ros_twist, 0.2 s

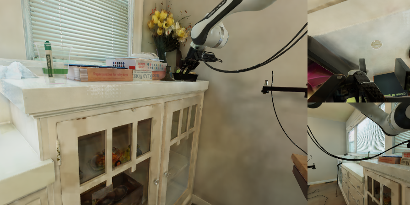R 667 -477 50, 45 -31 -84, 57 82 1, 42. Camera 396 509 63, 42 -89 -20, -90 -44 6

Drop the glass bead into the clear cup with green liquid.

twist: {linear: {x: 0.003, y: -0.001, z: -0.038}, angular: {x: 0.00, y: 0.00, z: 0.00}}
gripper: {position: 0.042}
